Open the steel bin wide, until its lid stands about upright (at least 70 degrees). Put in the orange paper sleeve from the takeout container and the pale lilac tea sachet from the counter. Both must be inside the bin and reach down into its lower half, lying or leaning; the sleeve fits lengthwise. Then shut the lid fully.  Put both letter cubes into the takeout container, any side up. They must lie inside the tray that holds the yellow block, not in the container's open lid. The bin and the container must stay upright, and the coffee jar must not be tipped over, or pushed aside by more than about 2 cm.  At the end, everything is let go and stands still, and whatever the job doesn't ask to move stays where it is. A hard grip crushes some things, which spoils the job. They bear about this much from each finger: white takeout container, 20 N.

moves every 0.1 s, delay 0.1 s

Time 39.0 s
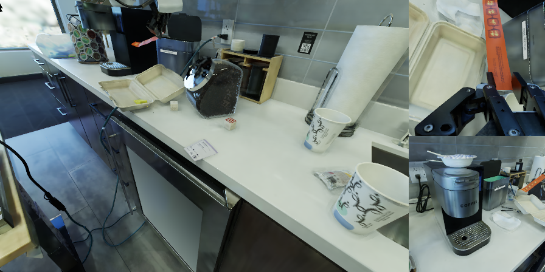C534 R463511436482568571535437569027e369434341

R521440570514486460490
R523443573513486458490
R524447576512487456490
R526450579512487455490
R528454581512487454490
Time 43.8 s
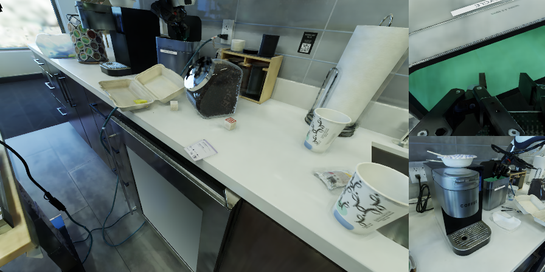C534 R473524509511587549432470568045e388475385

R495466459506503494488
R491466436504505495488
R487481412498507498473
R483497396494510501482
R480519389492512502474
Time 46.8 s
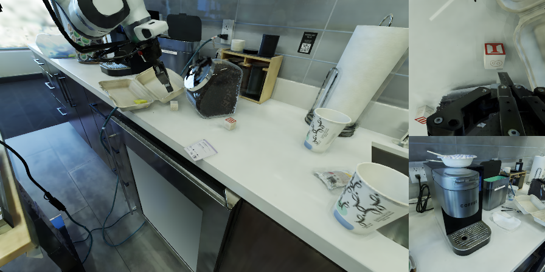C534 R474557408540592508482500598000e367436350

R503501501
R503501501
R503501501
R503501501
R504501501
R504501501
R504501501
R503501501
R502501500
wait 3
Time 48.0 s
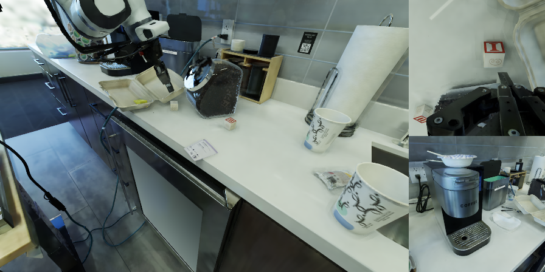C534 R474557409540591507481500598000e368436351

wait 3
R505507501
R510515501
R514521502
R516525504
R513524505
R510521506
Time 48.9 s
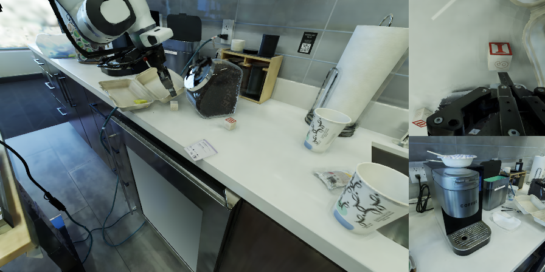C534 R477562408539592506481502598000e371438354

R507516505
R505511505
R503508504
R502506504
R501505503
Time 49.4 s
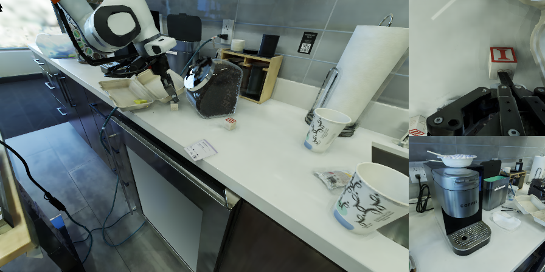C534 R479567409540592506481502598000e374441358

R501505503
R500505496
R499505489
R498505483
R496505479
R493505476
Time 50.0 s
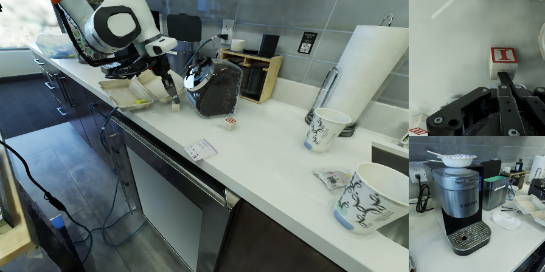C534 R480567407540591506481502598000e375441357

R489505474
R486505472
R485505471
R484505470
R483505470
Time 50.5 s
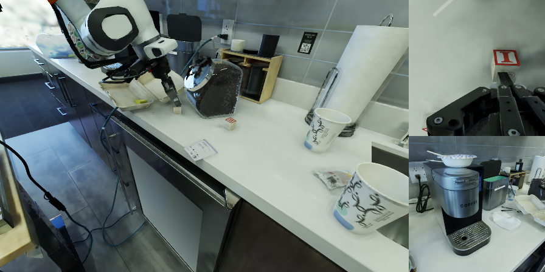C534 R482567399541591506480502598000e375440354

R483505477502502502500
R484505484502502502500
R484498490
R485491493
R482488493500501505516
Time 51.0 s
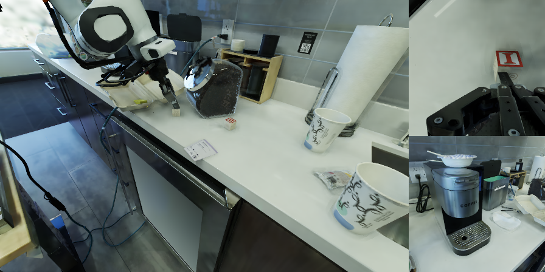C534 R481567395541591507481501598000e374439352

R480484494500501508516
R477481495500501510529
R477480497500501511520
R478480499500501512529
R479481499500501512520
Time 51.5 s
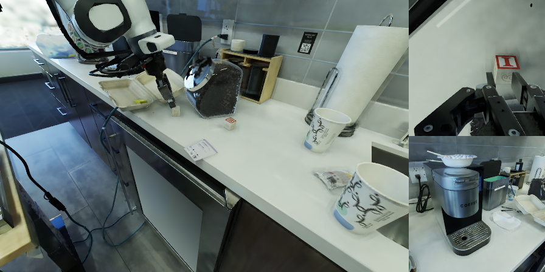C534 R477564393534594505481502598031e371437349

R483485500500501509513
R487490500501501506500
R489494500501501504500
R490497499501501504500
R491497499501501504500
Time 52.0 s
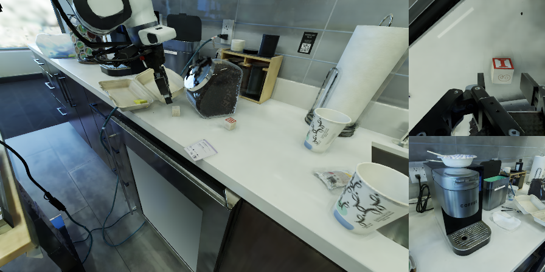C534 R475560393528596503481502598048e369435347

R491496500501501503500
R493495500
R495496500
R496497500
R497500500
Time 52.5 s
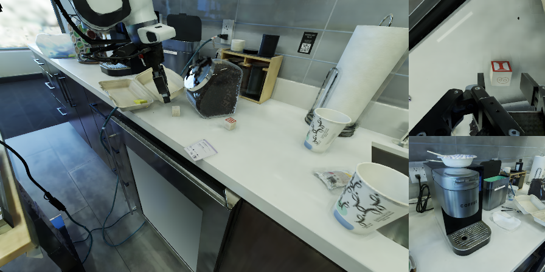C534 R473559393526597504482501598048e368435346

R497501500
R498502500
R498502499
R499502500
hold
hold
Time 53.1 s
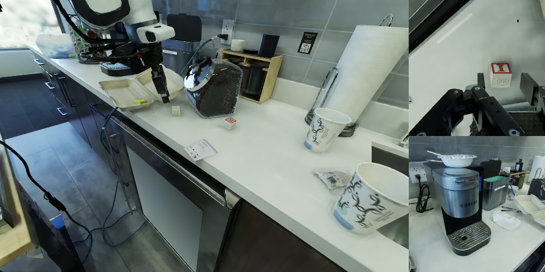C534 R473560393525597504482501598048e368435346

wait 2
R510509506502500491500
R518518512504501482500
R521529511503501483500
R520540508501501489500
R520540506500501495500
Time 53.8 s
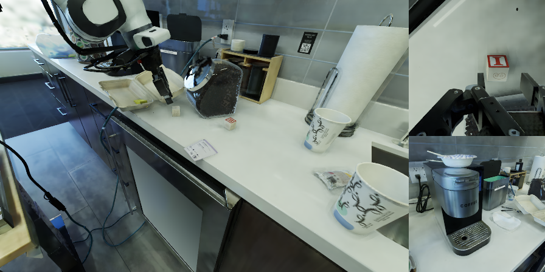C534 R475562395537593507482499598048e369436348

R523536504499501497500
R522525504500501497460
R520515504500501497460
R516509505501501498460
R513506505501501498465
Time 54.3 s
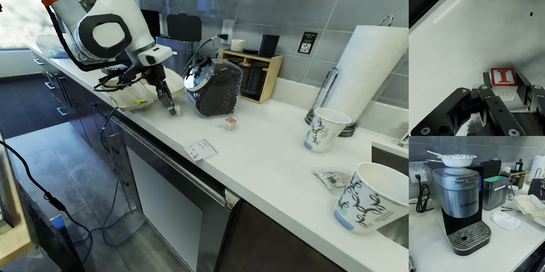C534 R478572396539592507482501598032e375440354

R512505504501501499471
R511505504500501499471
R506488502500501499471
R500469500
R480457501501495501490
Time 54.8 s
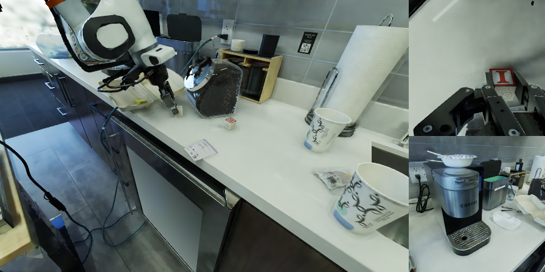C534 R480571397540591507482500598029e376440353

R459450501500490504490
R431458505500481507490
R409469507501474510490
R396480509503469510490
R391487508504467510490
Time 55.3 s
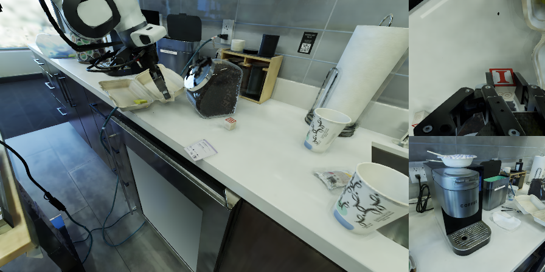C534 R468559402535592516467497594029e366434345

R390489508505466509490
R390489510505466508490
R417490505504475506490
R445491499503484504490
R469493494502491503490
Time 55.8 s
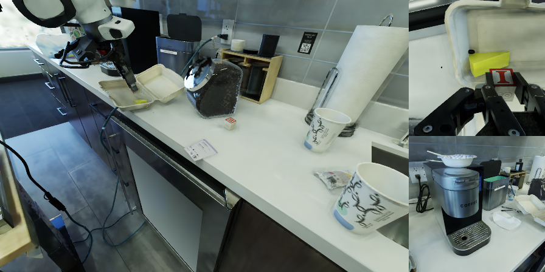C534 R437557408520593530437489577029e352429334

R481496492501495503490
R485498493501496503490
R486499495501497503490
R488498496501498502490
R491497498
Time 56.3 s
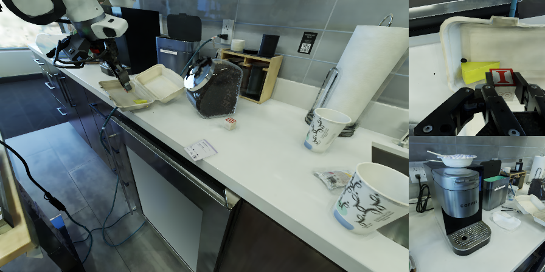C534 R433556407517593532433487573029e349428330

R494497499
R498498500
hold
R502501500
R502502500
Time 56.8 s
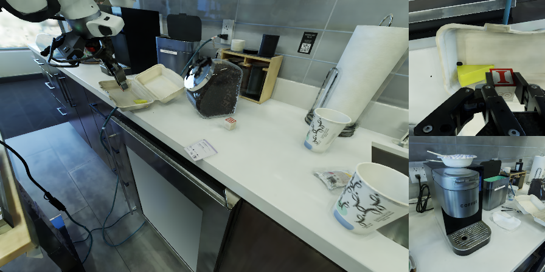C534 R430555407515593533433486572029e347428327

R502502500
R502502500
R502502500
R502502500
R502502500
R502502500
R503513500
R503525499
R504533499
R506538499
R506534500498500497490
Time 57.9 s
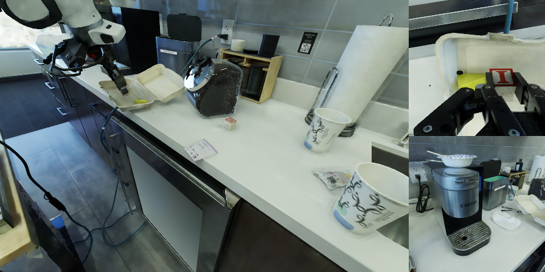C534 R430560406513593533433484572029e350429331

R507529501498500497490
R509517502499500497490
R510508503500500497490
R511502503500500497516
R509501502499500497516
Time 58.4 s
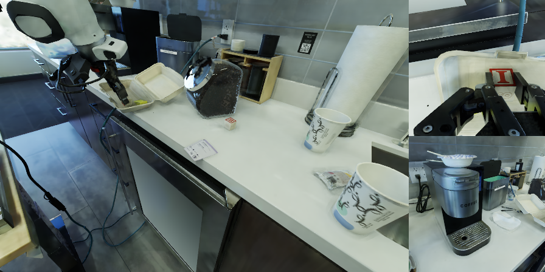C534 R429569405513594533433484572029e355430338

R508501502499500497516
R508501502499500497509
R507482498
R504463493
R519459477501500497500
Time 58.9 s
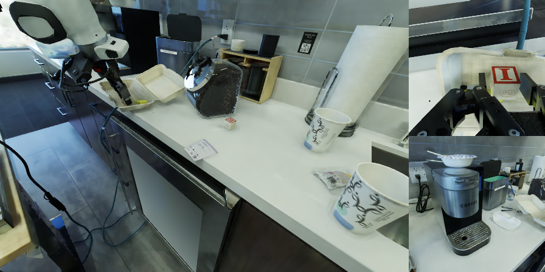C534 R432568406515594531431487572045e355430338

R531460461503500497500
R543472446504499497500
R551485439503497496500
R557493441502496496505
R560498447502496496500
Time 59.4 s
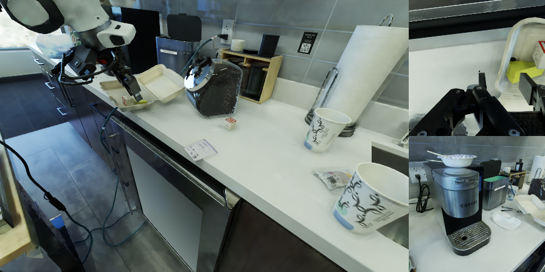C534 R449559390523592533431492572046e354429330

R566501457502495496505
R572503463501495495500
R580505473500495495500
R585507480500495496500
R590509490500496497500
